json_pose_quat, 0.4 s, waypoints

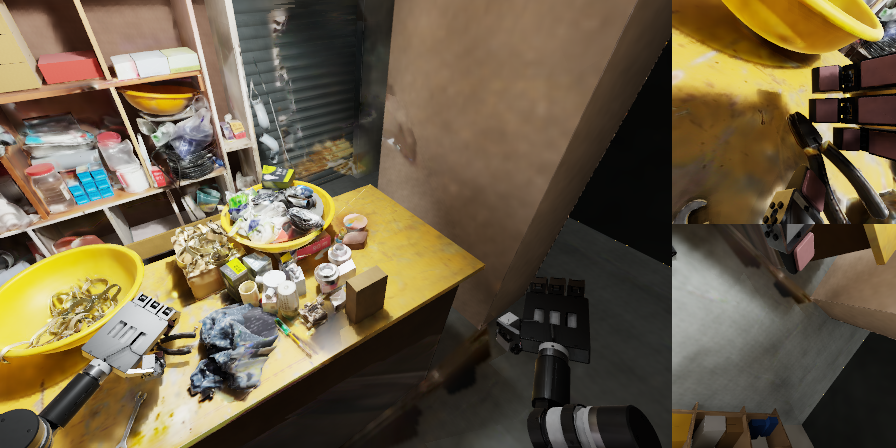R 517 -474 145, 76 18 -62, 19 -98 -6, 117, tips -37 85 167, 69 210 227, 67 239 202, 64 257 170. L 587 449 43, 30 -66 -68, -91 -42 1, 31, tips -24 -99 155, -16 -148 161, -40 -146 121, -39 -164 95. Base. Camera 112 -4 816, 78 -2 -62, -3 -100 0
{"right": {"position": [0.517, -0.474, 0.145], "rotation": [0.069, -0.897, -0.071, -0.430], "gripper": 0.117, "thumb": [-0.037, 0.085, 0.167], "index": [0.069, 0.210, 0.227], "middle": [0.067, 0.239, 0.202], "ring": [0.064, 0.257, 0.170]}, "left": {"position": [0.587, 0.449, 0.043], "rotation": [0.217, 0.774, -0.493, 0.332], "gripper": 0.031, "thumb": [-0.024, -0.099, 0.155], "index": [-0.016, -0.148, 0.161], "middle": [-0.040, -0.146, 0.121], "ring": [-0.039, -0.164, 0.095]}, "base": [0.000, 0.000, 0.000]}

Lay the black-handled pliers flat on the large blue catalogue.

{"right": {"position": [0.516, -0.474, 0.145], "rotation": [0.068, -0.897, -0.070, -0.430], "index": [0.068, 0.210, 0.227]}, "left": {"position": [0.539, 0.479, 0.046], "rotation": [0.236, 0.796, -0.432, 0.352], "gripper": 0.029, "thumb": [-0.024, -0.099, 0.154], "ring": [-0.039, -0.165, 0.095]}, "base": [0.000, 0.000, -0.004]}
